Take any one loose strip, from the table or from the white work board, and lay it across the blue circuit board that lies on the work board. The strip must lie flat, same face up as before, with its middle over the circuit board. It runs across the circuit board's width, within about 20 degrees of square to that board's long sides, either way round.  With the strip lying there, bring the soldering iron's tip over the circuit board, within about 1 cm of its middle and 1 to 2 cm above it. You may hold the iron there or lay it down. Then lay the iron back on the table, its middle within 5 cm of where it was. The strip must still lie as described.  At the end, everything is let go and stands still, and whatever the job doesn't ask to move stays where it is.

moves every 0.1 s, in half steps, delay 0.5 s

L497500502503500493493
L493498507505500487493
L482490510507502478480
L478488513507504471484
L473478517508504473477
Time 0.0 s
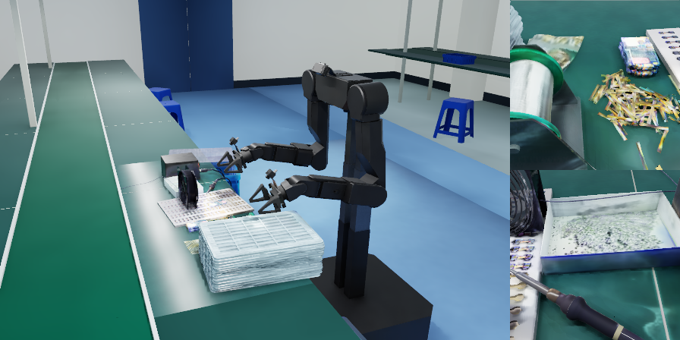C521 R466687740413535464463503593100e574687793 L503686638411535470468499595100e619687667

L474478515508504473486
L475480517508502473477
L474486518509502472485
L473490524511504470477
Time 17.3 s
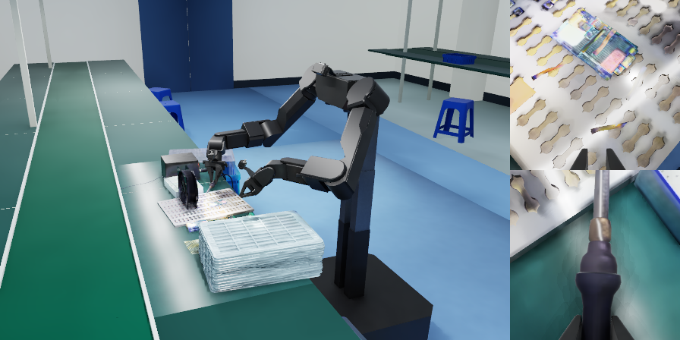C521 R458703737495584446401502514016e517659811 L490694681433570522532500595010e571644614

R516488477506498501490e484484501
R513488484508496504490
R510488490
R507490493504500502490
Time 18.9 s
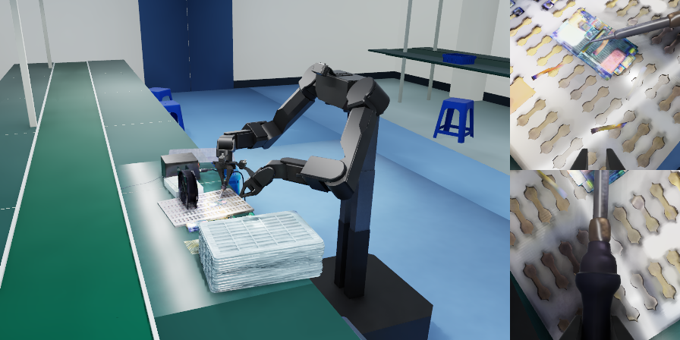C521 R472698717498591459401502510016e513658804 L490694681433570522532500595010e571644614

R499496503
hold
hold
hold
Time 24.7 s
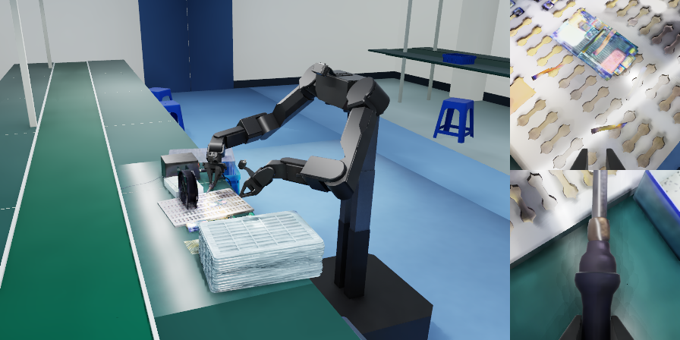C521 R457706736493579439401500511016e512650816 L490694681433570522532500595010e571644614

R500498500498500501518
hold
hold
hold
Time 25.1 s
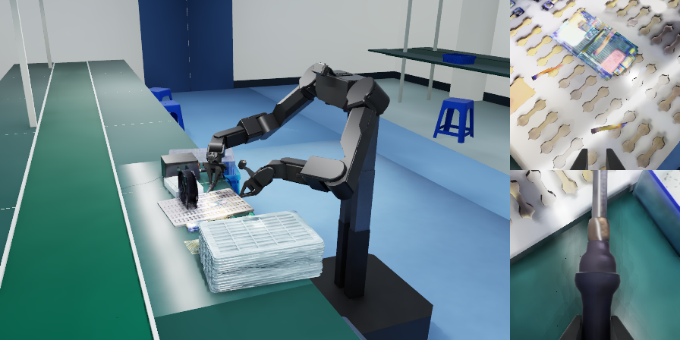C521 R457706736493579439401500511017e512650816 L490694681433570522532500595010e571644614

hold
R501492502
R502482503
R502458513
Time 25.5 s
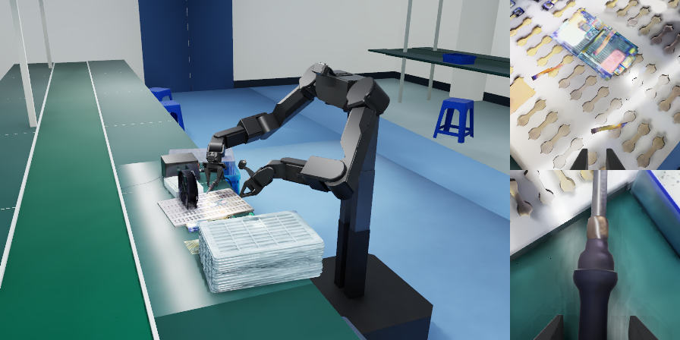C521 R457706737493579439401500512036e512650817 L490694681433570522532500595010e571644614

R503440522
R500444524
R501458519
R505478504
R504488495
R504496495
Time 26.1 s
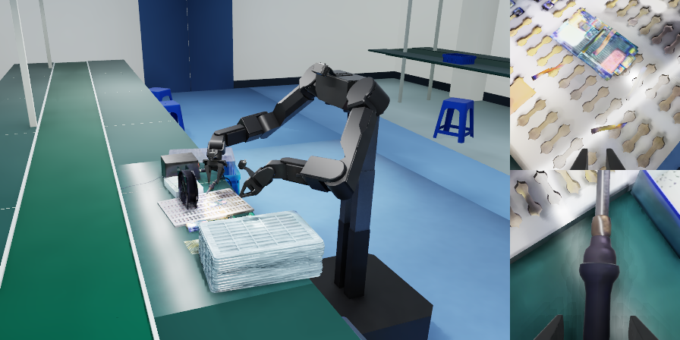C521 R457702739494579439401501512036e513649819 L490694681433570522532500595010e571644614

R504496495
R504496495
R502496496
R501498497
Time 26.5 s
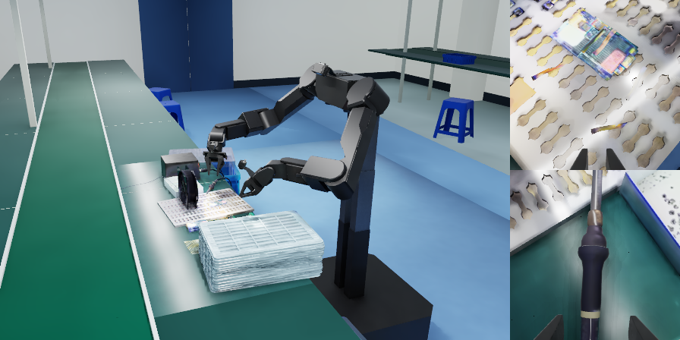C521 R457695742492579439401499512036e514646823 L490694681433570522532500595010e571644614

hold
hold
hold
hold
hold
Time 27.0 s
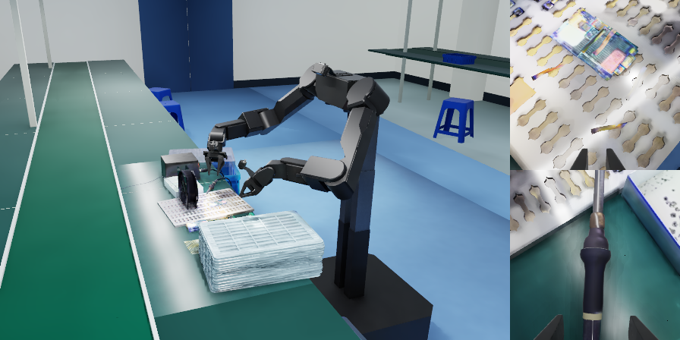C521 R457695742493579439401499511036e514646823 L490694681433570522532500595010e571644614

hold
hold
hold
hold
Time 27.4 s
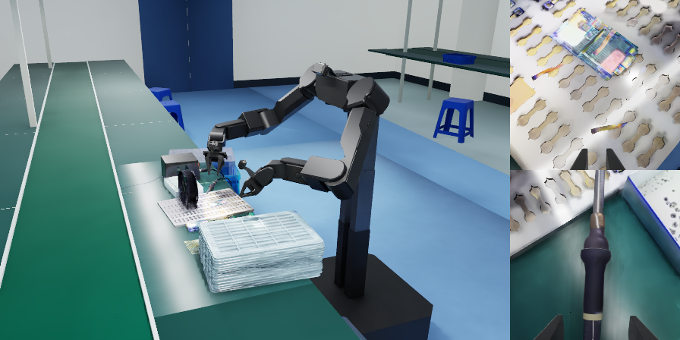C521 R457695742493579439401500511036e514646823 L490694681433570522532500595010e571644614

hold
hold
hold
hold
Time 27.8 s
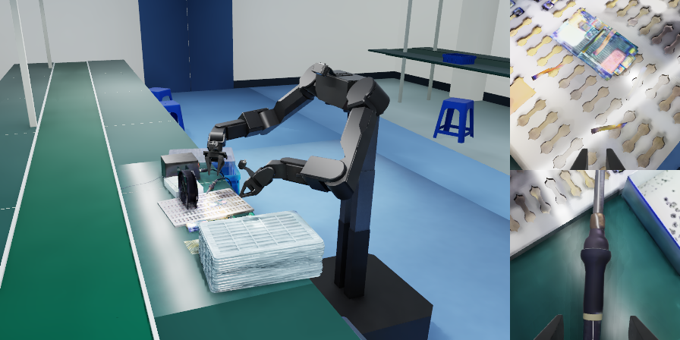C521 R457695742493579439401500511036e514646823 L490694681433570522532500595010e571644614

done
